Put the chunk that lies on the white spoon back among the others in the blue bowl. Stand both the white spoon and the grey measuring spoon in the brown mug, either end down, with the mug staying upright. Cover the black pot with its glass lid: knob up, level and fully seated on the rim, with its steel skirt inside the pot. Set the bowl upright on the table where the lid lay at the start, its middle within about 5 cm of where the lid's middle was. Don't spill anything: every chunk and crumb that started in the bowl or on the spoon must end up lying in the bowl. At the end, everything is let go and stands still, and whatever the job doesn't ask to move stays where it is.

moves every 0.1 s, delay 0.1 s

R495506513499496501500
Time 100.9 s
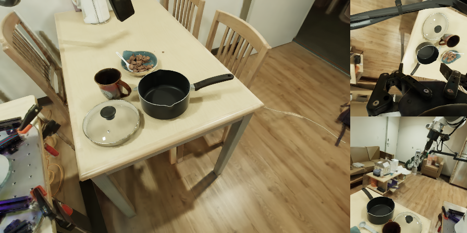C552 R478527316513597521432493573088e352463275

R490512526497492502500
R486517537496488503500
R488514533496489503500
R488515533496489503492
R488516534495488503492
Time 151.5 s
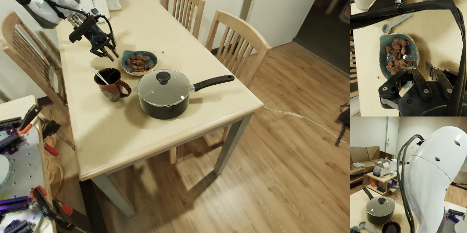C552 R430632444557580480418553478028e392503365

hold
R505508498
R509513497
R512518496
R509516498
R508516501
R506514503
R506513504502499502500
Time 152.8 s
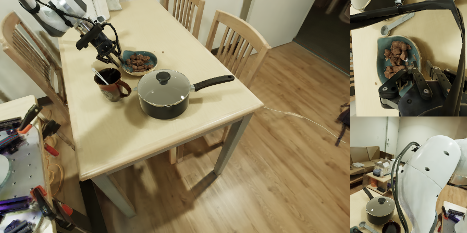C552 R436639441558578478419554478028e394507367

R502509504502499502500
R502508504502499502500
R501506504503499502500
R501505504503499503500
R500504504503499503500
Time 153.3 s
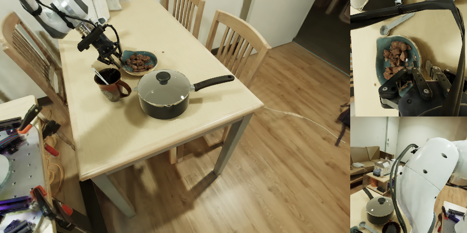C552 R437640441558578478419554477028e394508367

R500504504502499503500
R500504503502499502500
R500504502
R499503501
hold
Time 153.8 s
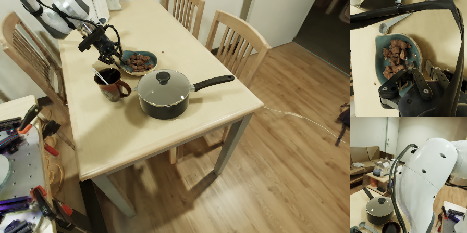C552 R437641442557579480418553478028e394508367

hold
hold
hold
R500499499500500500472
R500499499500500500472
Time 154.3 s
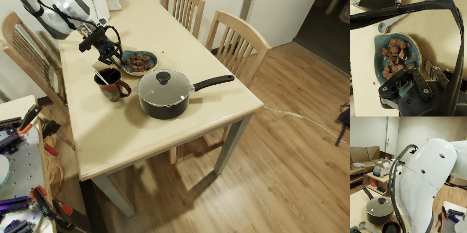C552 R437641442557580480418553478026e395508367

R500499499500500500476
R500499499500500500485
R499500499500500500493
R498500499500500500494
R498500499500500500494
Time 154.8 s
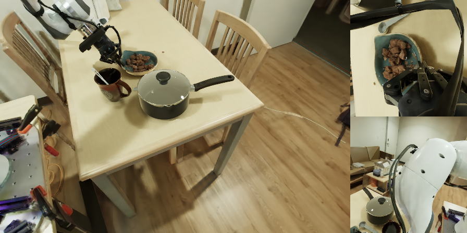C552 R437641442557580480418553478006e395508367

R498500499
R498500499
R498500499
R498500499
R498500499
R498500499
R498500499
R498500499
R498500499
R498500499
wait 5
R500487499
R500474499
R500458492500502499494
R500442487500504499494
R501428477500506498494
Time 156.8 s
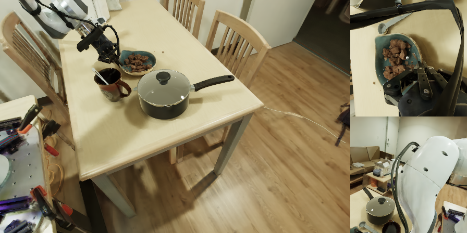C552 R435639441557580481418553478006e394505365

R501418467500508498494
R503432470499507498494
R502434461498508498494
R500437454498509498494
R499443449498511498494
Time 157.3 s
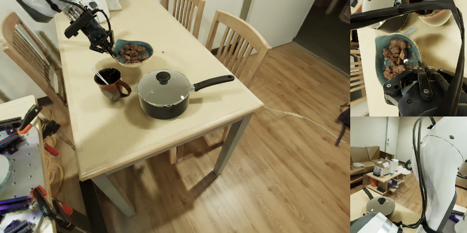C552 R433621433555580478417553484006e391490357

R498446448499511498494
R498449450499511498494
R498455449499512498494
R497460448499512497494
R497464447499512497494
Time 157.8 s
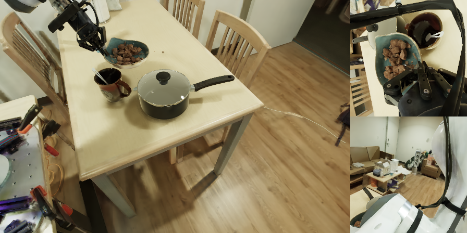C552 R431610416552580471415552493006e388478346

R499469462499509497494
R499472462500509498494
R499473461500510498494
R498475455500511498494
R500476465500509498494
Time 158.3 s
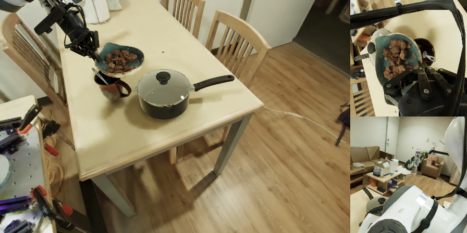C552 R428607400549580465415553501006e385471337

R499478464500509498494
R499481463501510498494
R498483458501511498494
R500484469501509498494
R500486468502509498494
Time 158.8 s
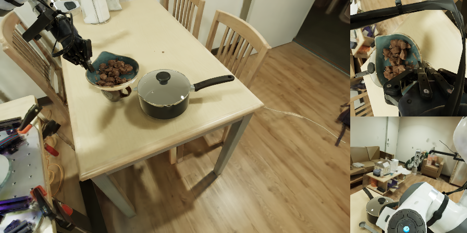C552 R426606384545579458416553510006e383467331

R499488468502509498494
R499491464502510498494
R499495460502511499494
R499499459502511499494
R501498469503509499494
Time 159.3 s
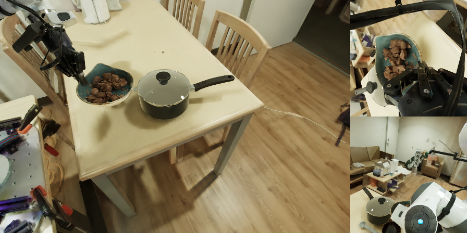C552 R423609369541579453418554518006e381465326

R502503475502508498494
R502508481502507498494
R505514488502505498494
R507521494502504498494
R511526501501502497494
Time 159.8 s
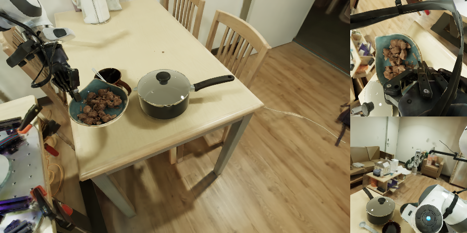C552 R420615357536580451419553526006e382464325

R512531506
R513534509
R514536511
R515534514
R516531515
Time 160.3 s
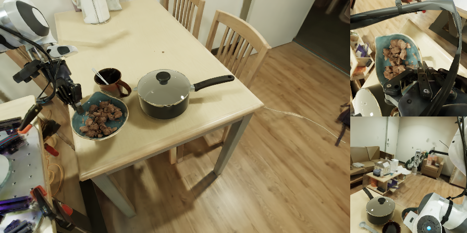C552 R418627354535580452419552527006e387469333

R517526516
R517516516500500497494
R516512515500500497494
R516509515500499496494
R516508515500499496494
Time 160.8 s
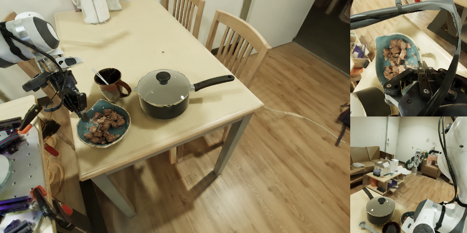C552 R419637354534580451419552528006e392475341

R516508514500499496494
R516508514500499496494
R516508514500499496494
R516507513500499496494
R515505513500500496494
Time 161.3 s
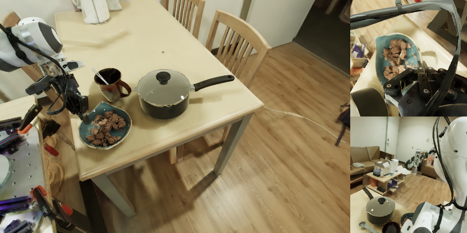C552 R419640354535580451419552528006e394478344

R515503513500499497494
R515502513
R515501513
R515501513
R515501513
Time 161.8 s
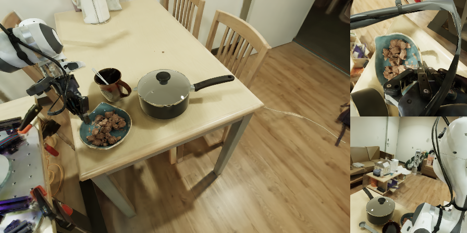C552 R419641355535580451420553528006e394479345

R513501511
R509500508
R505499503
R502499501
hold
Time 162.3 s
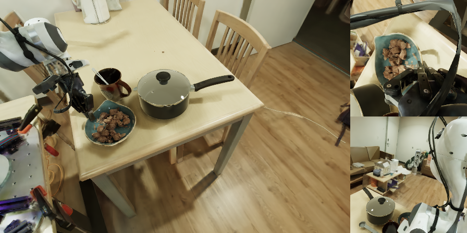C552 R422641358537580452421554528006e395480346

hold
hold
R500499498499500500520
R500499498499500500520
R500499499500500500518
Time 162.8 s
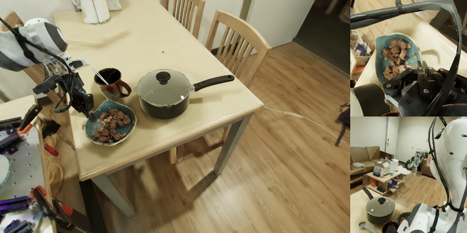C552 R423641358538579451421555527011e395480346

R498500500500500501510
R498501500
R498501500
R498501500
R498501500
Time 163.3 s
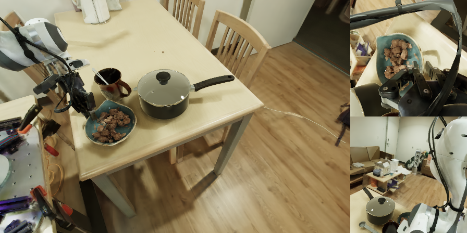C552 R423641358538579451421555527026e395480346

R498501500
R498501500
R498501500
R498501500
R498501500
R498501500
R498501500
R498501500
R498501500
R498500500
R498500500
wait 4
R493480508
R486459518
R490438521
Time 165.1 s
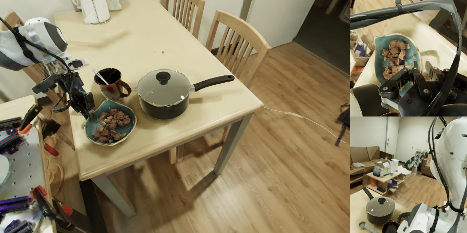C552 R421641359536579451420553528026e394479345

R499420519501499499500
R515418519501500500500
R526422518502501502500
R533438518502501504506
R535452520501502505506
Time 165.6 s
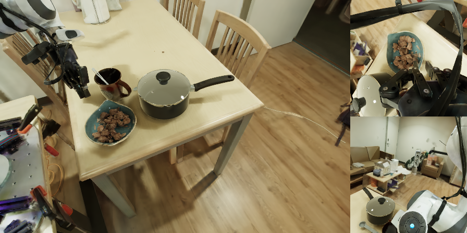C552 R422619369532582453418549530027e387469332

R533463522501502505500
R534474525500502506504
R535480528500502506500
R537484530500503507500
R528491523499503505500
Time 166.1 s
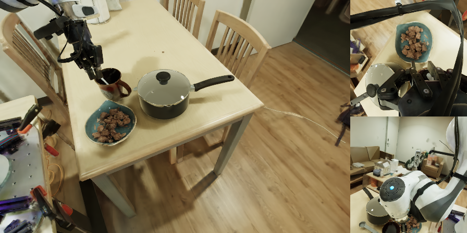C552 R434607379524587457415541534036e388466327

R529497524499503506505
R530500526499503506505
R535501531499503507500
R530500526499502506500
R532502527499503506500
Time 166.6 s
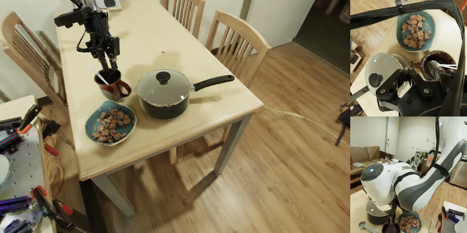C552 R444605388516590460413532538041e393470331

R532503529499503507500
R535503532499503508500
R530503527499502506500
R532505528499503506509
R532506529499503507509
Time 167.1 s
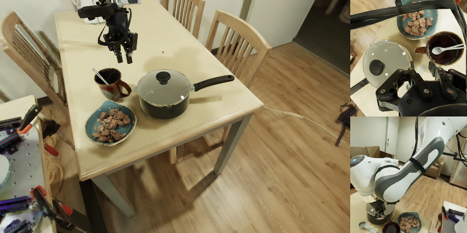C552 R455606398507592462412523541043e401477337

R535506533500503508506
R530505528499502507500
R531507529500502507500
R532509530500503507500
R534510534500503508500
